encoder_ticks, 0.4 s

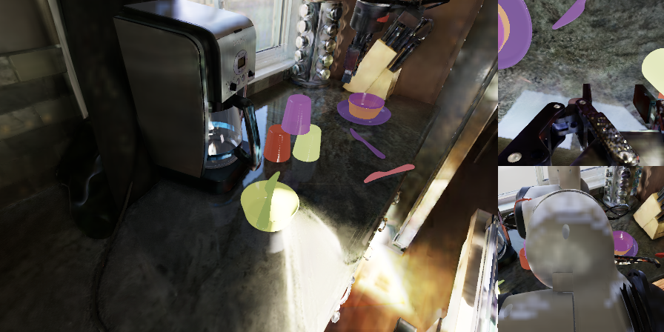R joints -5 -6 -13 -126 -4 129 -26, 519 -178 203, 11 -7 -99, -16 98 -9, 48. Camera 264 531 430, 51 -61 -61, -76 -65 2
1988,1977,1903,610,2001,3517,1755,48

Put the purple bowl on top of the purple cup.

1926,2109,1840,661,1934,3603,1676,28
